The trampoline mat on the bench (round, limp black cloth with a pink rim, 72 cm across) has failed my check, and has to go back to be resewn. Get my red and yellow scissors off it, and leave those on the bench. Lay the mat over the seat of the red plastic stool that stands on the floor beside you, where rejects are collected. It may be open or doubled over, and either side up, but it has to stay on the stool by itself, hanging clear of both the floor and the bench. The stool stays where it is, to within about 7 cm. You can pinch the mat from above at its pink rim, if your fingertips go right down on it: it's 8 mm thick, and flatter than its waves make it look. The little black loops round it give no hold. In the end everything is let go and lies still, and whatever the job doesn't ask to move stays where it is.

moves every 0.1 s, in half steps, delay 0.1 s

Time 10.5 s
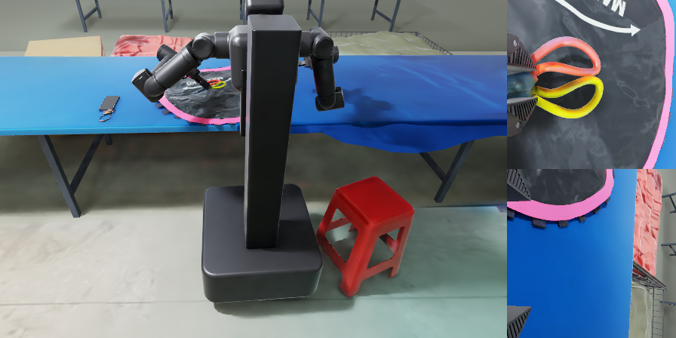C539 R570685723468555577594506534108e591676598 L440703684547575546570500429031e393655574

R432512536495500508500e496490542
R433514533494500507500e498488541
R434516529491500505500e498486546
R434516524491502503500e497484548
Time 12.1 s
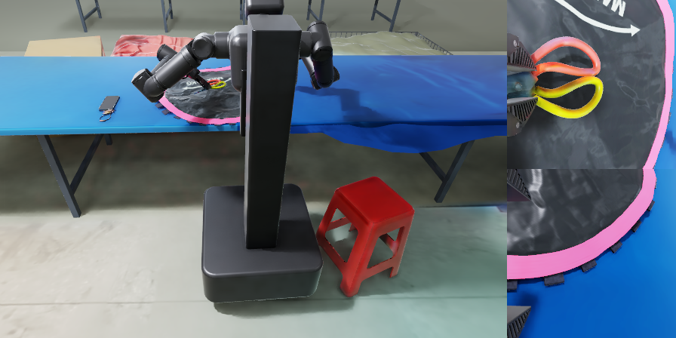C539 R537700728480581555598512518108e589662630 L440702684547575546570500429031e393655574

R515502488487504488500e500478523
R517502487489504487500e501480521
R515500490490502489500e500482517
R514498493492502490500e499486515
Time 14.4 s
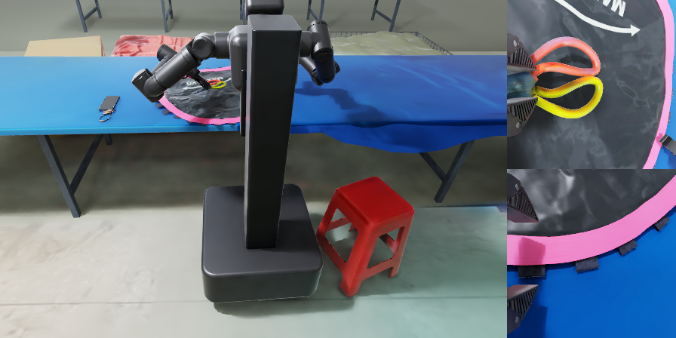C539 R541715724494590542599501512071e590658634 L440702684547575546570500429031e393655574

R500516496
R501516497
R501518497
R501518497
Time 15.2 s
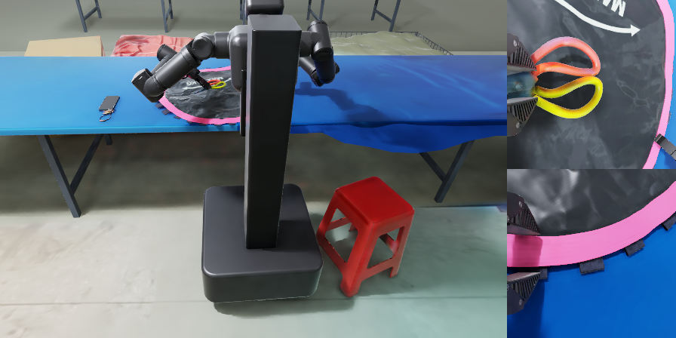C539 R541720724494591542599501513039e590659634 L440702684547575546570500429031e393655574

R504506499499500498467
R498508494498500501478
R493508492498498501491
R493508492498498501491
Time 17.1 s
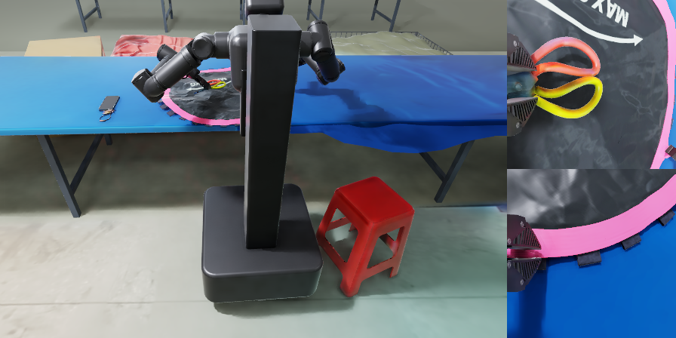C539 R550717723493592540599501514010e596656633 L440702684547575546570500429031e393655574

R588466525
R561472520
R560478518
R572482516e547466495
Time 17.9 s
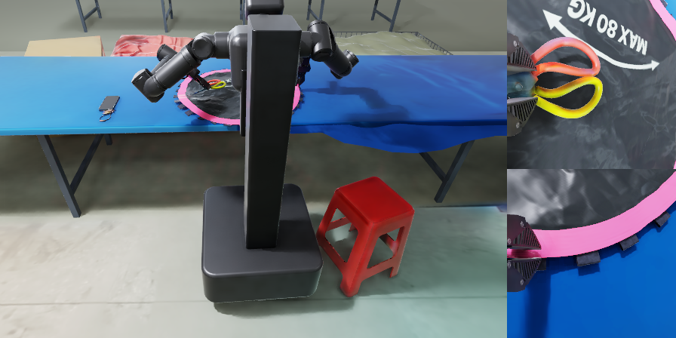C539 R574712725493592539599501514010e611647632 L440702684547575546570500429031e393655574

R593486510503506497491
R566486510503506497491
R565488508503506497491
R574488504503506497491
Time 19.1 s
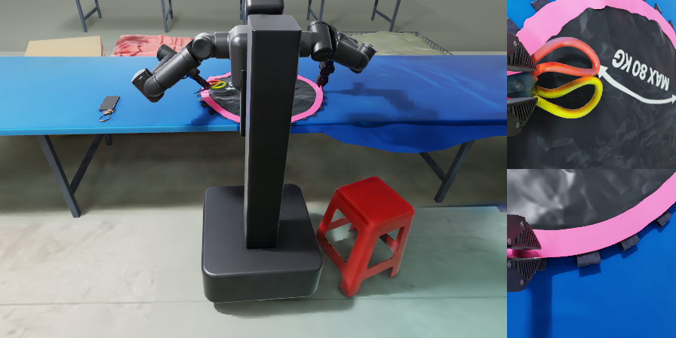C539 R609712721495592538600502509010e627635622 L440702684547575546570500429031e393655574

R588486489502508495491
R563486496502506495491
R562486494503506497491
R570486487504508499491
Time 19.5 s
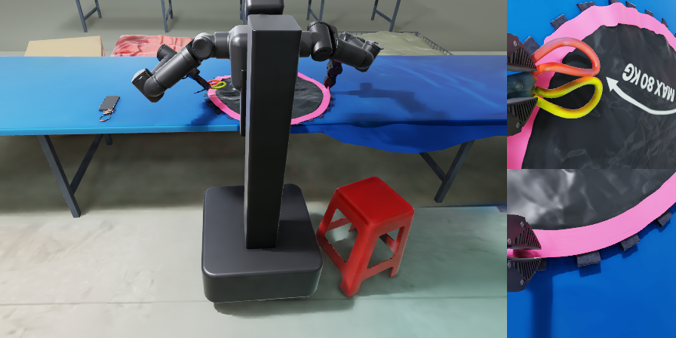C539 R619712717497593537600501506010e631632618 L440702684547575546570500429031e393655574

R587488481502510495491
R559488491502506495491
R555486488503506497491
R565486480503508497491
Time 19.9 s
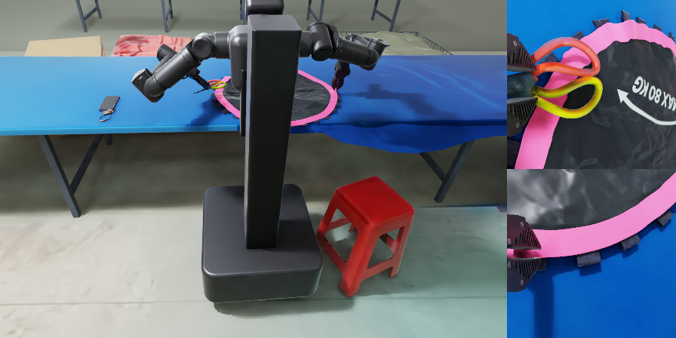C539 R631712712497593537600502502010e635627613 L440702684547575546570500429031e393655574

R583486471502510495491
R556486485503506497491
R555488482502506495491
R561488475503508497491
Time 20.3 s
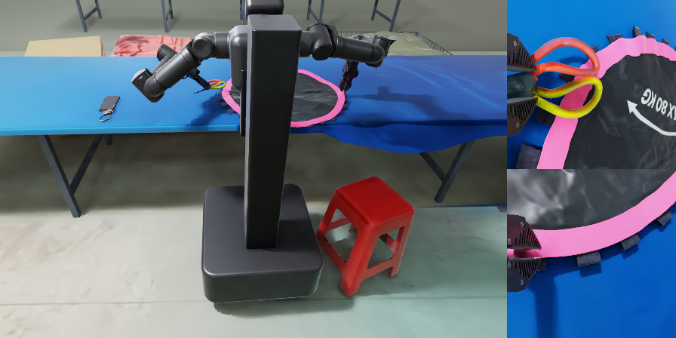C539 R641712707499593537600502498010e639621608 L440702684547575546570500429031e393655574

R577488465502508493491
R554488480502506493491
R550490475500506496491
R553490465501508497491
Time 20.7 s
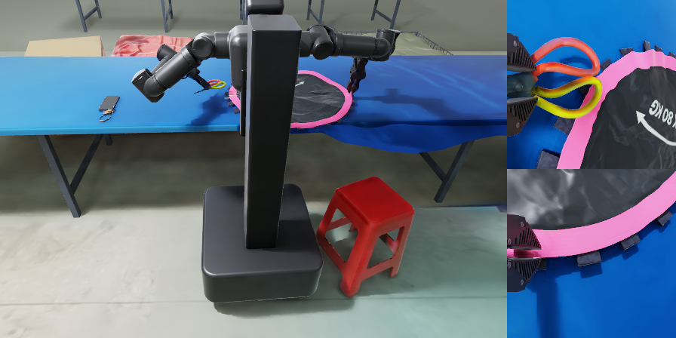C539 R651712700501593537600502493010e642613604 L440702684547575546570500429031e393655574

R571490455500508494491
R551492470500504494491
R546494468500506494491
R547490461501508497491
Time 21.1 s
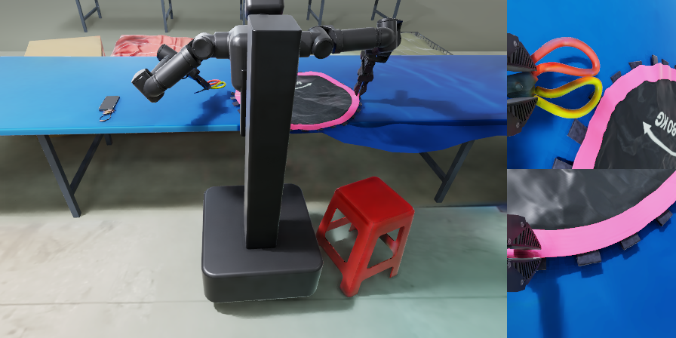C539 R660712693503593536599501488010e643604601 L440702684547575546570500429031e393655574

R560490448499508496491
R546492468500506496491
R539492468500506496491
R542490459501508497491
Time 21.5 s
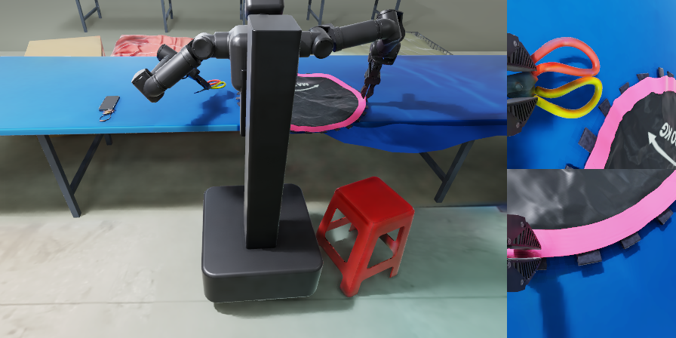C539 R668712683505593535598502482010e642595600 L440702684547575546570500429031e393655574

R553488448500508496491
R538488469500504496491
R533490469500506496491
R537488461503508497491
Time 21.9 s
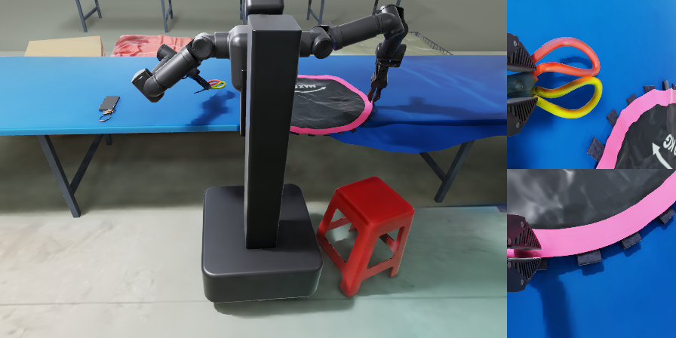C539 R675712673507594534597501477010e642589598 L440702684547575546570500429031e393655574

R546490445501510497491
R532490467501506497491
R531490467500504496491
R531488458503506497491
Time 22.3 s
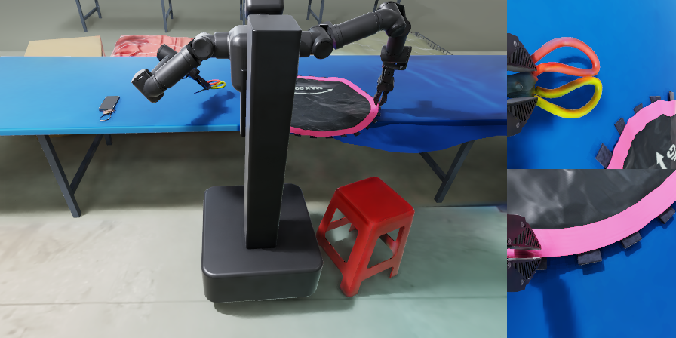C539 R681712663509594533596501472010e641586595 L440702684547575546570500429031e393655574

R540490442501510497491
R529490464501506497491
R526490467501506497491
R528490455501508497491
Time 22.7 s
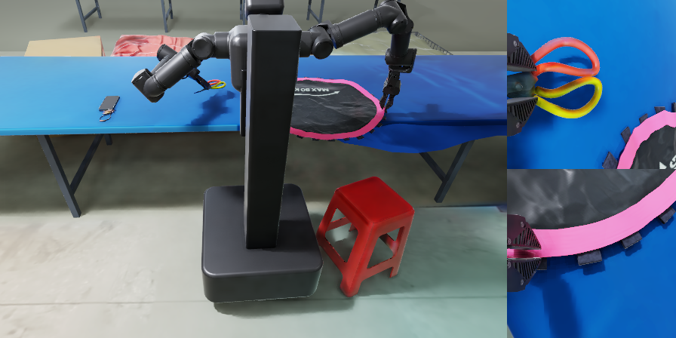C539 R686712653510594532594501466010e641583593 L440702684547575546570500429031e393655574

R535490440500510496491
R525490463501506497491
R521492464501506497491
R524492455501508497491
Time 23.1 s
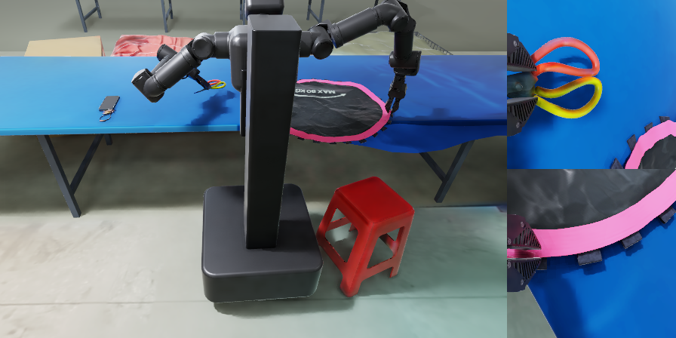C539 R691712642512594531592501461010e640580591 L440702684547575546570500429031e393655574

R530492438501510497491
R522490462
R520492461500506496491
R519492453500508496491
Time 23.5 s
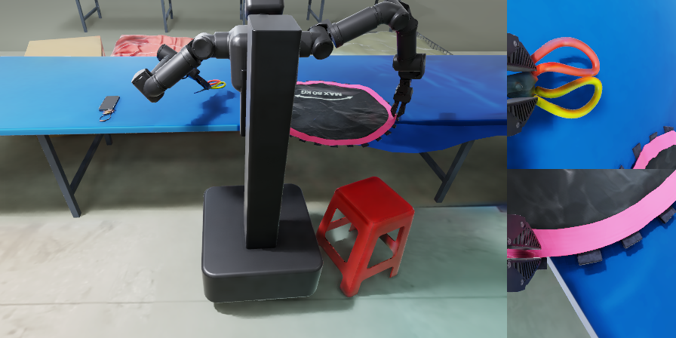C539 R695712631515594530590500456010e640579588 L440702684547575546570500429031e393655574

R523494436499510496491
R518492463
R516494462500506496491
R519494453502506495491
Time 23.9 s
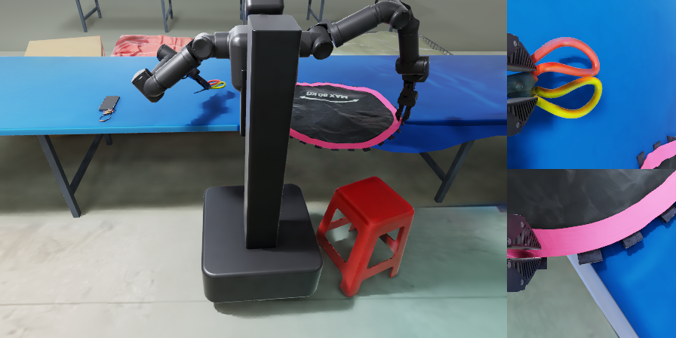C539 R698712619517594528587499451010e639577586 L440702684547575546570500429031e393655574

R521496435498510494491
R515496460498506494491
R512498464500506494491
R513500450500508494491
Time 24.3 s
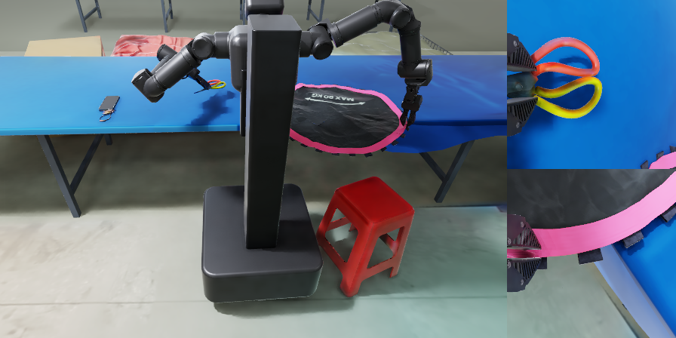C539 R700712608521594525584496446010e639577584 L440702684547575546570500429031e393655574

R515504432498510494491
R513500461500504496491
R509504462500504496491
R510508453500506494491
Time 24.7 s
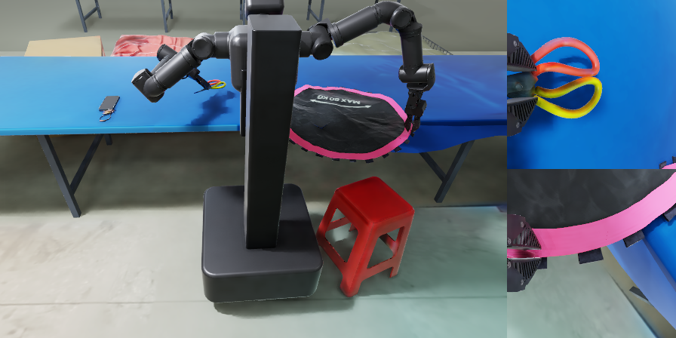C539 R702713596525594523581493442010e640578582 L440702684547575546570500429031e393655574

R510512434498510494491
R507506461499506496491
R505506462499506496491
R508508452500506494491
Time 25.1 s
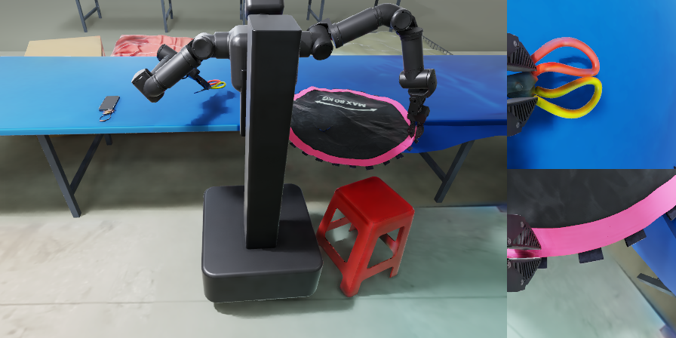C539 R703715585528594520577490437010e640580581 L440702684547575546570500429031e393655574

R508512435498508494491
R505508462
R505508462499504496491
R505510451500506494491
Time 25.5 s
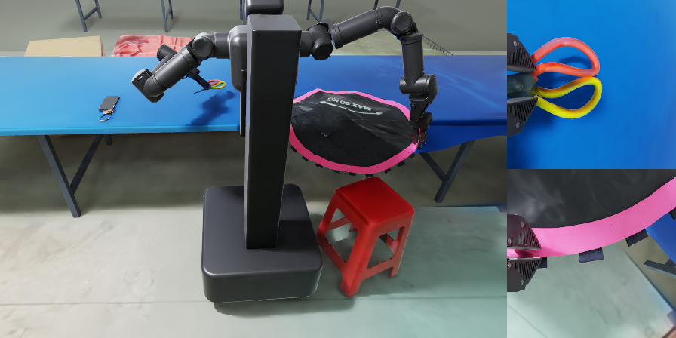C539 R704717574531594516574487434010e641582579 L440702684547575546570500429031e393655574

R503514435498508494491
R503510463
R504512464499504496491
R504516454499506496491
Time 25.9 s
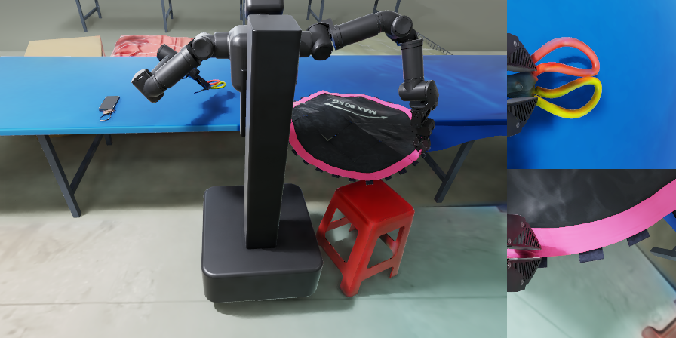C539 R704720562534593513571484431010e642587578 L440702684547575546570500429031e393655574

R502520435496508495491
R503514463499504496491
R499518464499504496491
R500522455500504496491
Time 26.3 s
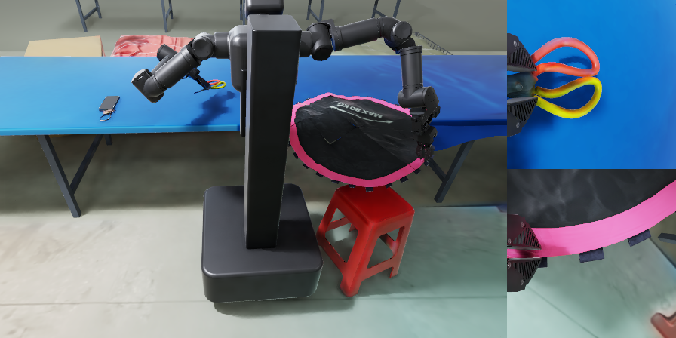C539 R704723550537593509567481428010e644594578 L440702684547575546570500429031e393655574

R497528439497506497491
R499518464
R496520467499502496491
R498526454499506496491
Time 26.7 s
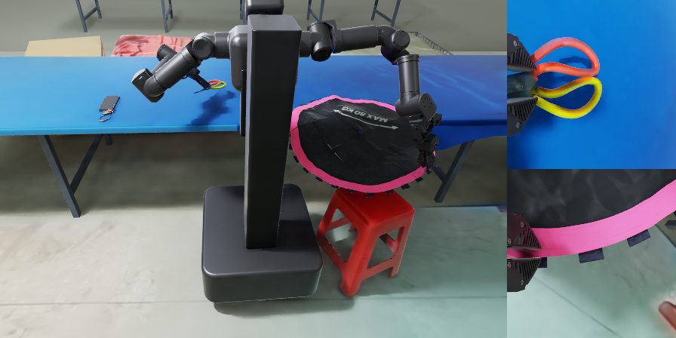C539 R703727540538592506564478426010e645603580 L440702684547575546570500429031e393655574

R492534443495504498491
R487528454494500500491e491560499
R488520428495506498491e493538464
R493520417494508496491
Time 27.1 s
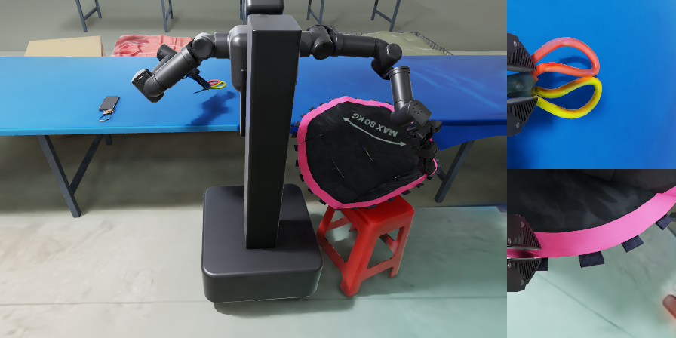C539 R703732532540592504561477424010e643620585 L440702684547575546570500429031e393655574

R493526417494508496491
R495516440496506495491
R496512448496504495491
R499518451498504494491
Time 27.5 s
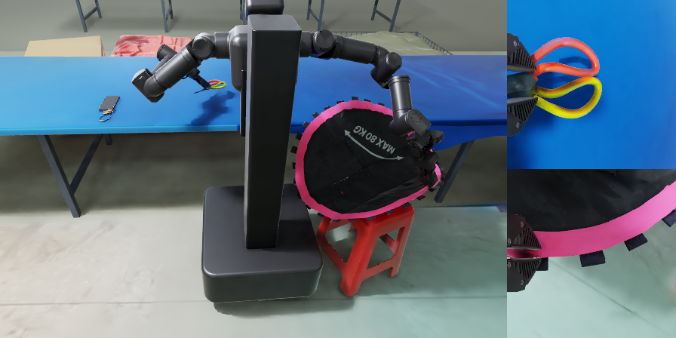C539 R700736518541591499557473422010e642625578 L440702684547575546570500429031e393655574

R493524441497506497491
R496514461
R498512465499504496491
R498516454498504494491
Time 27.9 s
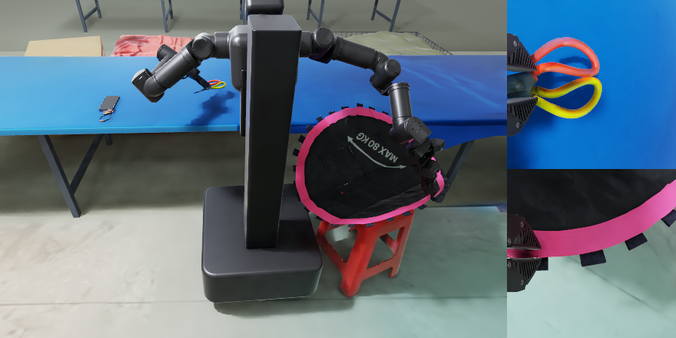C539 R699739506543590495553470421010e639630569 L440702684547575546570500429031e393655574

R490522438497506497491
R494514462
R498512465499504496491
R495516453496506495491e477508451
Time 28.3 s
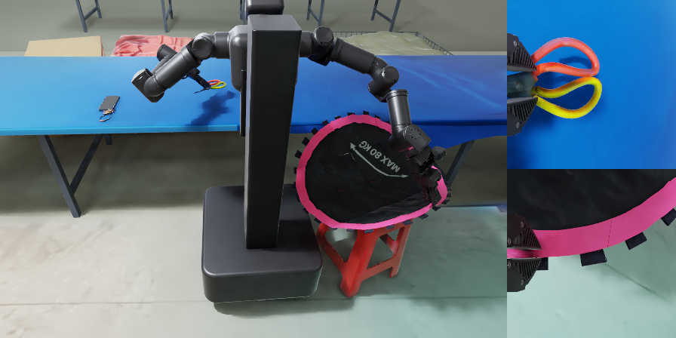C539 R697742495544589491550467420010e635633560 L440702684547575546570500429031e393655574

R488520438496506495491e469512439
R496508461499504496491
R498506460496506495491
R496510450493506492491
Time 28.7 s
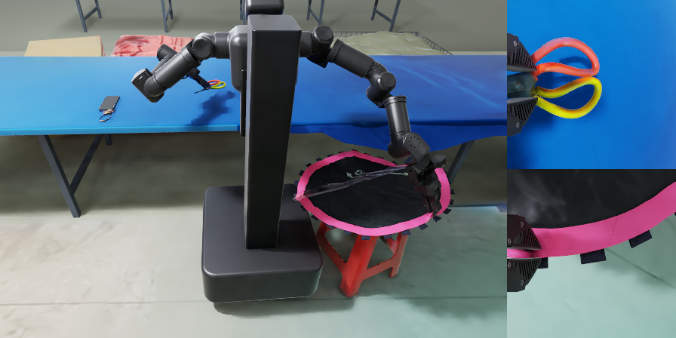C539 R694745484545588487546465418010e630636551 L440702684547575546570500429031e393655574

R488512432488510492491
R491510463494506496491e475504467
R497504469491506493491e483496472
R501494451485512488491
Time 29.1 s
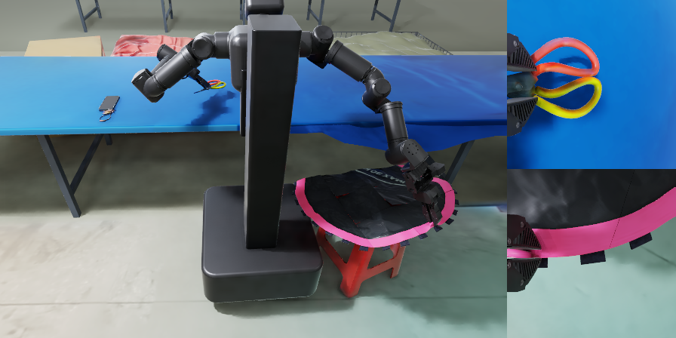C539 R691747473547586478540458419010e624639545 L440702684547575546570500429031e393655574

R491498448486512490491
R489504459484510491491
R488506468481510490491
R488508479484510491491
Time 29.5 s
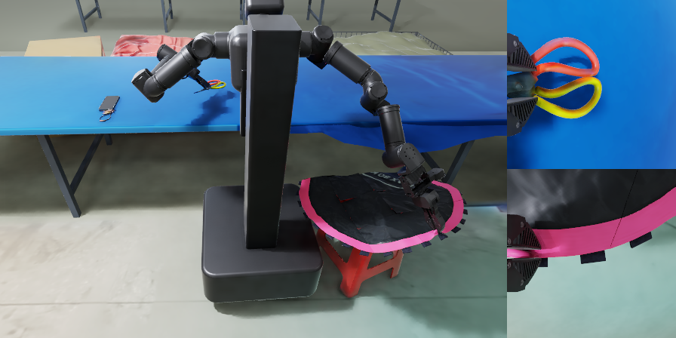C539 R689745460550578463530445422010e621641542 L440702684547575546570500429031e393655574

R488516492487508494491e493508498
R489520498490506495491e492508496
R492514501493506494491
R494512502493506494491
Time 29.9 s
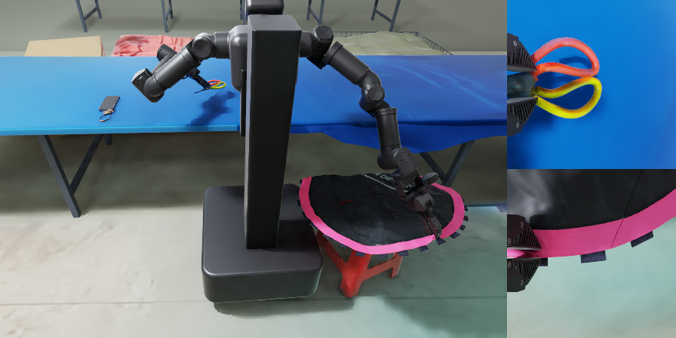C539 R685747456550572453524436427010e619643541 L440702684547575546570500429031e393655574

R496516506494504496491
R494516507
R495516508495502498491
R495516508495502498491
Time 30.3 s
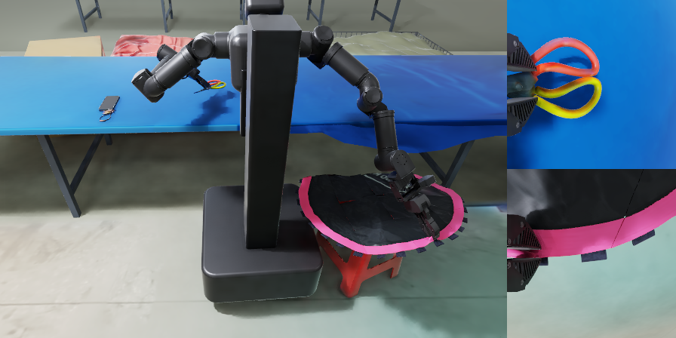C539 R684749456550570449520433428010e618645542 L440702684547575546570500429031e393655574

R499514513
R502508510
R505504509
R503504509
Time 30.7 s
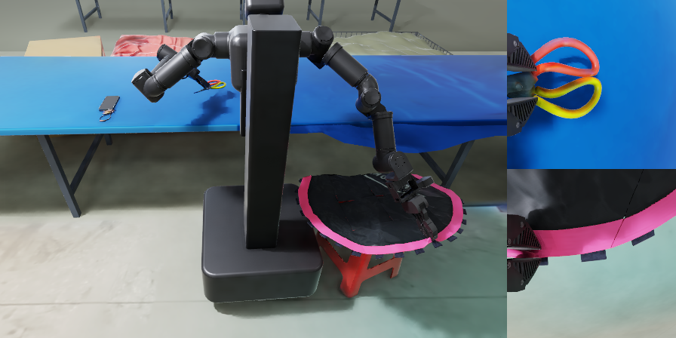C539 R683751455550568447519431430010e617646542 L440702684547575546570500429031e393655574

R503504509
R503504509
R505504509
R505502507
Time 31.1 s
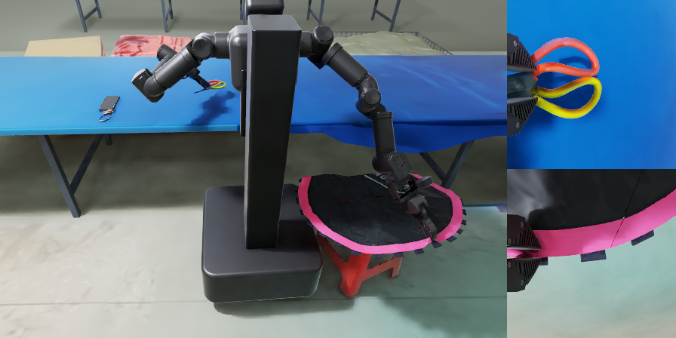C539 R682751456550568446519431430010e617646542 L440702684547575546570500429031e393655574

R503500503
hold
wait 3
R499508509
R498516518
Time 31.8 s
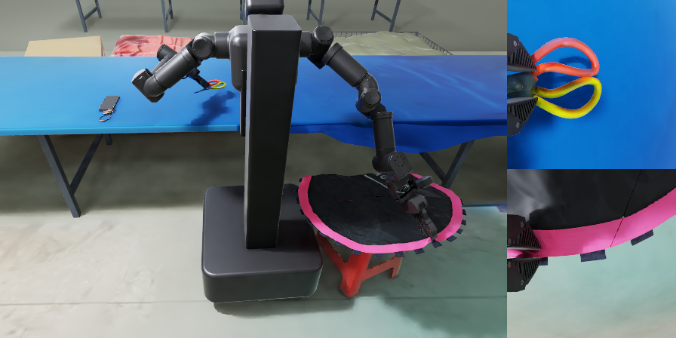C539 R683751456550568447519431430010e617647543 L440702684547575546570500429031e393655574

R498520524
R498520524
R499516520
R500514517
